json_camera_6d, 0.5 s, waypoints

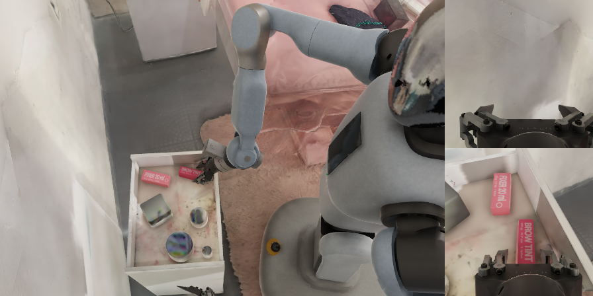R -94 94 1306, -52 28 80, 24 -86 46, 53. L -117 336 756, -88 -20 43, 40 -81 43, 103. Camera 1224, 0 -47 -88
{"right": {"position": [-0.094, 0.094, 1.306], "rotation": [-0.819, -0.432, -0.379, 0.240, -0.856, 0.458], "gripper": 0.053}, "left": {"position": [-0.117, 0.336, 0.756], "rotation": [-0.266, -0.545, -0.795, 0.397, -0.814, 0.425], "gripper": 0.103}}

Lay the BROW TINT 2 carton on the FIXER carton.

{"right": {"position": [-0.099, 0.096, 1.313], "rotation": [-0.819, -0.438, -0.371, 0.248, -0.853, 0.460], "gripper": 0.020}, "left": {"position": [-0.117, 0.336, 0.756], "rotation": [-0.266, -0.545, -0.795, 0.397, -0.814, 0.425], "gripper": 0.103}}
